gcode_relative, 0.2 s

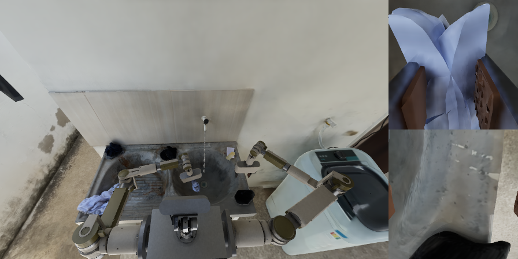R 394 -402 99, 0 0 -100, -2 -100 0, 84. L 420 -46 -11, 14 -14 -98, 20 -97 17, 23. Camera -111 -14 1163, 68 -4 -74, -5 -100 1

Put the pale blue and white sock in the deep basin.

T2 G91 G1 X1.4 Y-19.2 Z-53.1 A0.0 B0.0 C0.0 S0.0
